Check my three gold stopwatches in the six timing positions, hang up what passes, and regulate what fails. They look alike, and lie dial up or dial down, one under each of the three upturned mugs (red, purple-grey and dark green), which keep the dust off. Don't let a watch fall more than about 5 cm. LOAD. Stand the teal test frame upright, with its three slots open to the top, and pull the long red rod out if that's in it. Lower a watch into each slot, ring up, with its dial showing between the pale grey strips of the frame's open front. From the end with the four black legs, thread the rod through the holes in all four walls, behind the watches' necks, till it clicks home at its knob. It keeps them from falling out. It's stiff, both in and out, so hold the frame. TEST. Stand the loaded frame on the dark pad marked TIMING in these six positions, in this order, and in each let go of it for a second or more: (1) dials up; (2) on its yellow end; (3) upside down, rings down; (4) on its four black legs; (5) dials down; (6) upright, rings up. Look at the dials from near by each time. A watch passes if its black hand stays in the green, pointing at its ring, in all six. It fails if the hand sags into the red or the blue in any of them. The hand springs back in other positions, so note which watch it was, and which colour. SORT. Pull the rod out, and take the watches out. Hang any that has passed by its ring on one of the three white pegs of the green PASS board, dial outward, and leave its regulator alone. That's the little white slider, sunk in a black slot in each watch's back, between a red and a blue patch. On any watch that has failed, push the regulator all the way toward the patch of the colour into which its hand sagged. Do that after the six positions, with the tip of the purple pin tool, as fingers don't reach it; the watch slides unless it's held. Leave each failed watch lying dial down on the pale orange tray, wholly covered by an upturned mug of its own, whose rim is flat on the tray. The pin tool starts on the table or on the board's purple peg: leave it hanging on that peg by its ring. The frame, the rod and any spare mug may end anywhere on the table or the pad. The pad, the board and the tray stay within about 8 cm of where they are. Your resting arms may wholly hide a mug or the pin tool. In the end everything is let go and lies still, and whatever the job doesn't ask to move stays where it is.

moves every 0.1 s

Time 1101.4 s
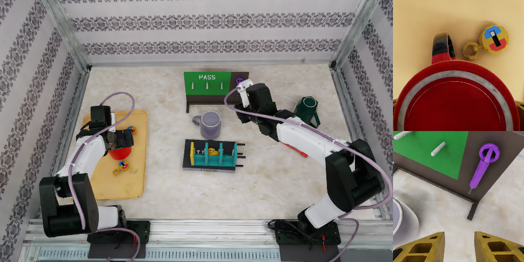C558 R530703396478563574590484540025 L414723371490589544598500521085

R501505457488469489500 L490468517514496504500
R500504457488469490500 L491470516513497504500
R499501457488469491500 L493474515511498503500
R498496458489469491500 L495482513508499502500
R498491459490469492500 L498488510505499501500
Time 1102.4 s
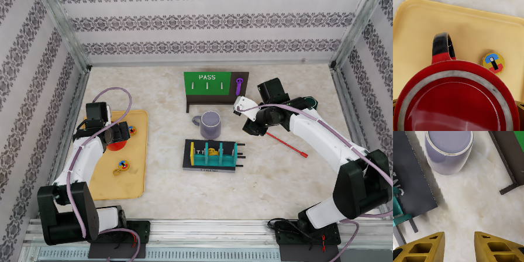C558 R532704376463585537543480588025 L411715375485583554597501525085

R502497457489473495500
R502499461489477496500
R501501468490483498500
R500500471490486498500
R500501473490487499500
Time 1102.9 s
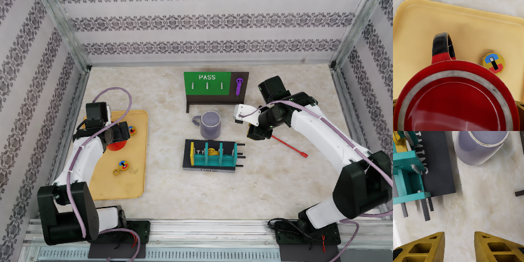C558 R534702369464590525524483596025 L411715375485583554597501525085

R499501473490487499500
R499501472490486499500
R499501471490486499500
R499501473491488500500
R498500476491491501500
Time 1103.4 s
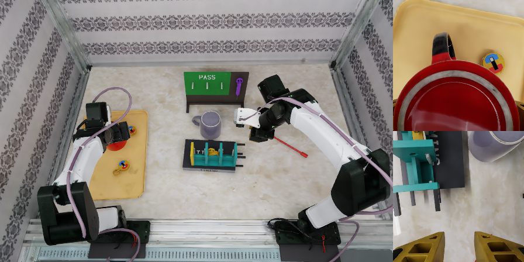C558 R535702367466592519513485598025 L411715375485583554597501525085

R498500479492494502500
R497500481493495503500
R497500482493496503500
R497500482493496503500
R497500484494497503500
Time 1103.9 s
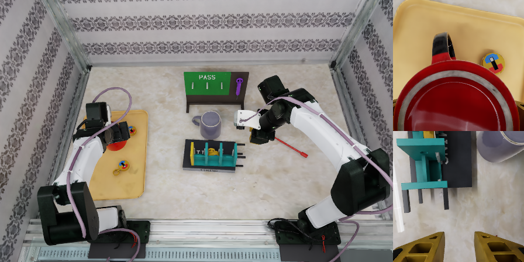C558 R534703364465593514510488599025 L411715375485583554597501525085

R498499488495498502500
R499499493497498501500
R500499496
hold
hold
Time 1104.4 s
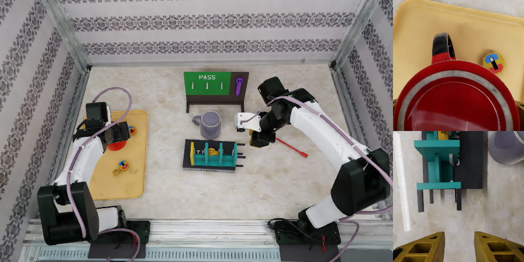C558 R534703361464593510508493599025 L411715375485583554597501525085

R500499502
R500499502
R500499502
R500499502
hold
R500499502
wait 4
L505501509500500499500
L510502518499501498500
L515502526
L517500531501500497500
L516498531502499496500
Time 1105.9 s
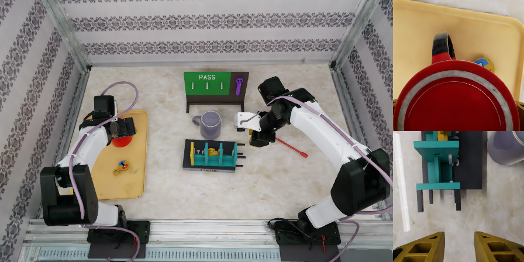C558 R534703362463593510508493599025 L415718381488585551598501522085

L514497532502499496500
L509496524503498497500
L507499517502498498500
L505503511501498498500
L504507509499498498500
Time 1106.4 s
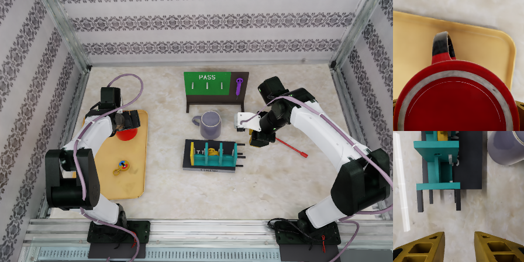C558 R534703362463593510508493599025 L419719389490587549598499522085

L503508507
L502507506499498499500
L502506506
L502507507499499499500
L501507506
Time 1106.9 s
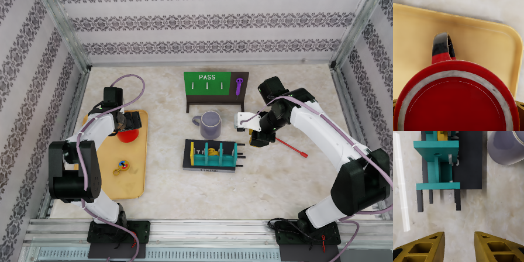C558 R534703362463593510508492599025 L419724390490589545597499523085

L501506506499499499500
L501505505
L501506505499498499500
L501507505
L501504504
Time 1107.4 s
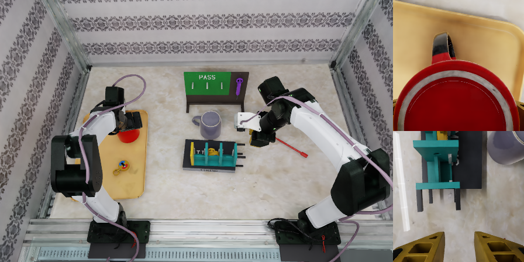C558 R534703362464593510508492599025 L419726391490590543597500523085

L501503502
L501502501
L501503500
L501503500
L501503500
L501503500
L502503500
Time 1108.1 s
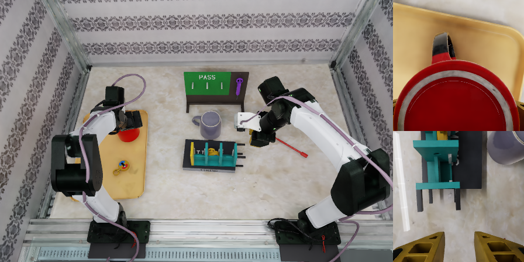C558 R534703362464593510508492599025 L419726392490589544597499524085

L502503499
L502503499
L501503498
L501502498
L501502498
L501502498498501499514
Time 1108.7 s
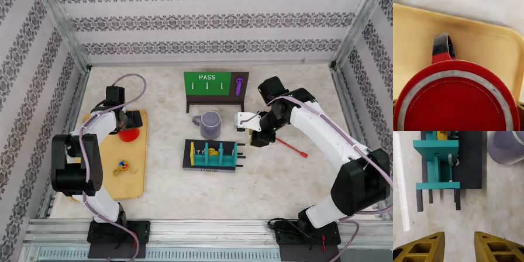C558 R534703362464593510508492599025 L419726392489589544597499525085

L501502498498501499509
L501503497498501499506
L501508492496501499500
L501510489494501499500
L501510489494501500500
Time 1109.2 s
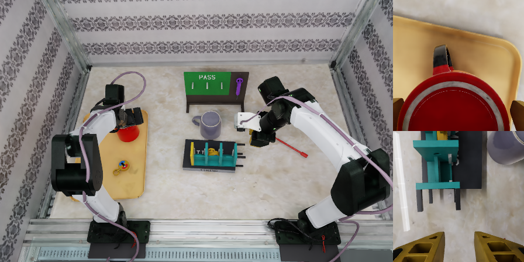C558 R534703362464593510508492599025 L419724394489587547597499525092

L501500489497501500500
L501490489501501500500
L500480490504501500500
L500471491507501501500
L507463492509505501500
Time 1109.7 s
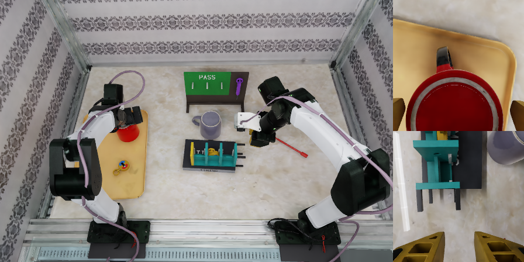C558 R534703362464593510508492599025 L419720394489585551597497525092

L513461491510508502500
L527474491505516503500
L539487490500522504500
L546498490496526505500
L547499491496527505500
